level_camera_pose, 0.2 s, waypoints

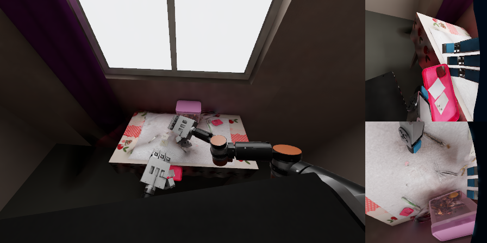R 22 655 440, 48 85 19, 33 2 -94, 142, tips -103 -34 149, -164 -200 127, -135 -220 124, -105 -236 123. L -120 691 234, -37 92 12, -25 -23 94, 63, tips -100 51 143, -116 142 143, -85 153 141, -45 145 129. Base. Head -8 49. Camera 706, 0 75 66, 100 0 0
R506664360548585519533502406142t500500500i500500500m500500500r500500500 L470673309463592512475477594063t500500500i500500500m500500500r500500500 B500500500 E500500

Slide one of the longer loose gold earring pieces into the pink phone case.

Rm500501500r500501500 L470673308463592513475477594060r500499500 E501500
